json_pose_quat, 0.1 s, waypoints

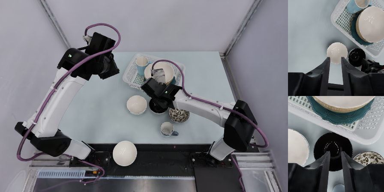R 302 -50 152, 73 -3 -69, 7 -99 11, 23. L 312 162 338, 69 1 -72, 27 -93 25, 23. Camera -119 13 856, 51 2 -86, 1 -100 -2
{"right": {"position": [0.302, -0.050, 0.152], "rotation": [0.039, 0.917, 0.055, 0.394], "gripper": 0.023}, "left": {"position": [0.312, 0.162, 0.338], "rotation": [0.066, 0.911, 0.175, 0.368], "gripper": 0.023}}

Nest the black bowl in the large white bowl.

{"right": {"position": [0.286, -0.022, 0.142], "rotation": [-0.008, 0.900, 0.194, 0.391]}, "left": {"position": [0.312, 0.163, 0.338], "rotation": [0.065, 0.911, 0.173, 0.368]}}
